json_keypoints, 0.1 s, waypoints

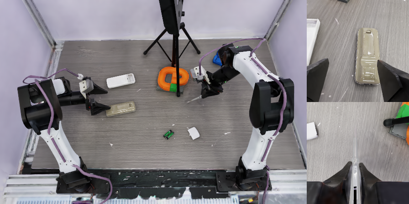R 334 -176 108, -12 66 -74, 98 18 0, 13. L 347 238 67, 23 -95 -21, -97 -24 1, 79. Camera -177 12 958, 49 2 -87, -1 -100 -3
{"right": {"points": [348.2, -255.1, 197.1, 318.0, -178.6, 108.2, 350.0, -172.8, 108.2]}, "left": {"points": [319.5, 352.2, 92.1, 299.3, 226.3, 67.7, 395.3, 250.0, 66.4]}}

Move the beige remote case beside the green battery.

{"right": {"points": [347.7, -255.3, 197.5, 323.8, -177.6, 108.6, 343.5, -174.2, 108.5]}, "left": {"points": [299.3, 353.9, 99.8, 277.6, 228.2, 75.0, 374.6, 251.1, 74.2]}}
